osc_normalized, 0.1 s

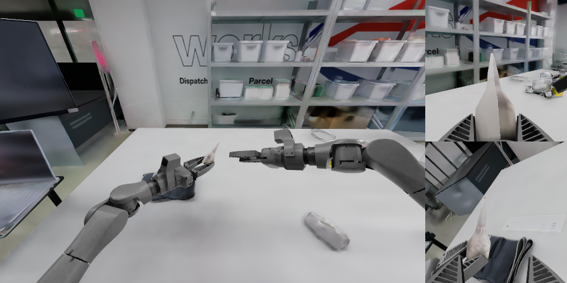R 391 -77 268, 50 77 -39, 46 -62 -64, 71. L 422 47 222, 68 -72 -9, -73 -69 1, 45. Base. Camera -119 25 639, 86 0 -50, 0 -100 0

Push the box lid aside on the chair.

[-0.027, -0.091, 0.019, -0.016, -0.003, -0.049, -0.20, 0.000, 0.095, -0.007, 0.033, 0.031, 0.021, 0.34, 0.000, 0.000, 0.000]
